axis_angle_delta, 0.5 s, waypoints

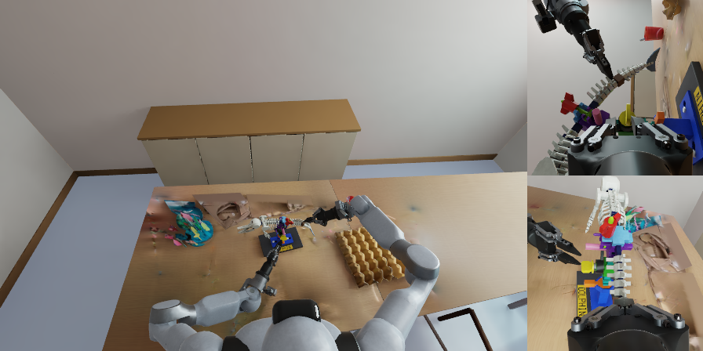R 597 -151 172, 10 82 -56, 97 3 23, 0. L 507 -29 136, 84 -53 8, 4 -9 -99, 22. Camera -54 53 1290, 66 -1 -75, -4 -100 -2

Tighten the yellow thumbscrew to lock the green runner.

right position: 0.0 0.1 -1.1; rotation: 0.98 0.19 0.03 5.3
left position: 0.0 0.0 0.0; gripper: 2.2
